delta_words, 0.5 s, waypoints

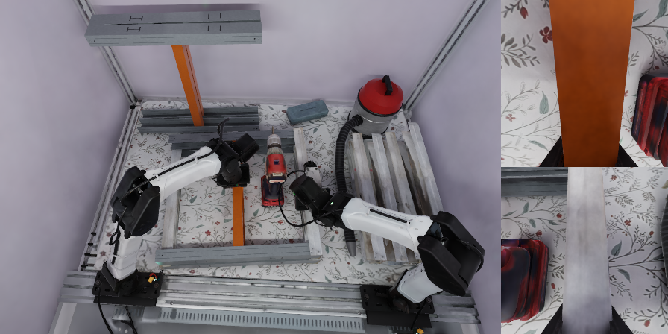R 174 868 392, -4 77 63, 100 1 5, 35. L -53 880 431, 10 98 15, 99 -11 4, 33. Camera 955, -1 87 49, 100 1 0

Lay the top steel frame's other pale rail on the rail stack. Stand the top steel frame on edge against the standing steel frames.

R right 16 down 10 near 2 tipnear 1 cw 1 tipright 2 close 25 L right 0 tipaway 0 close 24
